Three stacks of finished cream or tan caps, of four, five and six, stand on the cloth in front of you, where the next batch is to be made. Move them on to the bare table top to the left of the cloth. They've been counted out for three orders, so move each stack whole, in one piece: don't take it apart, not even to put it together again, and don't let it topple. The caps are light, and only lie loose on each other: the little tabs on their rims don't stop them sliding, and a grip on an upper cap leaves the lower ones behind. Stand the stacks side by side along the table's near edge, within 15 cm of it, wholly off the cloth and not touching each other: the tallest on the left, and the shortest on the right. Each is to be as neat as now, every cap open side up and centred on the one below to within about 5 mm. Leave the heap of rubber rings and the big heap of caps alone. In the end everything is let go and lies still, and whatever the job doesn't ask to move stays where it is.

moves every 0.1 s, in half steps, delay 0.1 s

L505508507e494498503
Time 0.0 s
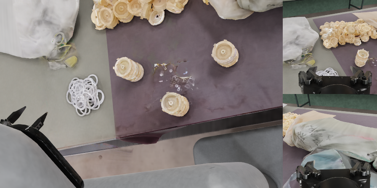C559 R550657311461559570588501548088e560626170 L329658284519560578597500476088e350619143

L519530529500506502500e478494513
L544558552502512502500e456490529
L570582567502514502500e442486541
L594600568500516500500e433482554
L617606561500518498500e425478565
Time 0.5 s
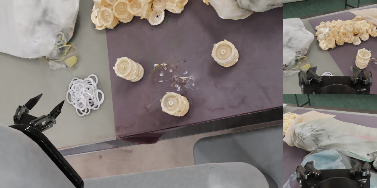C559 R550657311461559570588501548088e560626170 L337670296523558578595504470088e341617150

L625610546501516496500e428476573
L628604524499514496500e434478576
L619596503497510494500e442478573
L602578489497508494500e453482567
L577562480495506495500e467486552
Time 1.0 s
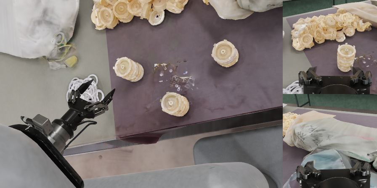C559 R550657311461559570588501548088e560626170 L365694305532556577592502461088e325612167

L548538484495504495500e480492532
L521516491e492496513
L504502499
hold
hold
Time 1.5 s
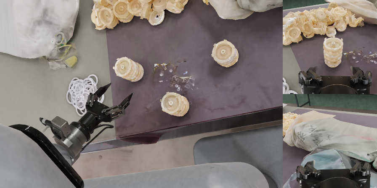C559 R550657311461559570588501548088e560626170 L374700303535557574591499459088e320610174

hold
L505506509
L510514517
L506512513
L506514513
L508516519
L510518519
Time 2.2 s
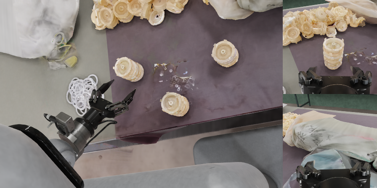C559 R550657311461559570588501548088e560626170 L375703307535557575591499459088e317610181

L508518517
L508516517
L505510509
L503508506
L503510510
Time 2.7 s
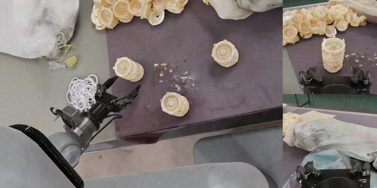C559 R550657311461559570588501548088e560626170 L377706310535557575591499459088e313607194

L504512513
L505512511
L503512508
L503510506
L503512504
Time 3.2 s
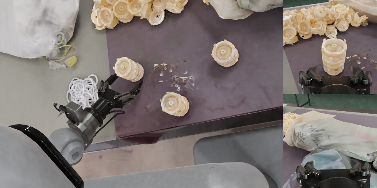C559 R550657311461559570588501548088e560626170 L379708314535557575591499459088e311603205

L503510504
L502510502
L501510504
L500508502
L500506502
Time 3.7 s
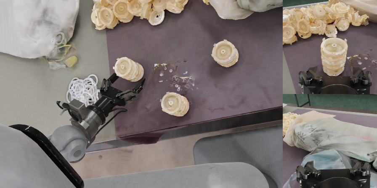C559 R550657311461559570588501548088e560626170 L380710315535557575591499458088e310601213

L501506504
L503508506
L503508508
L501506508
L501506506
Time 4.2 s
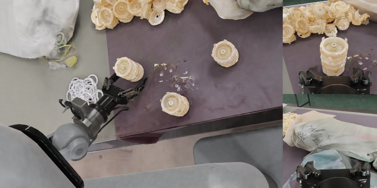C559 R550657311461559570588501548088e560626170 L380711317535557574591499458088e310600217

L501506506
L500504502
hold
hold
hold
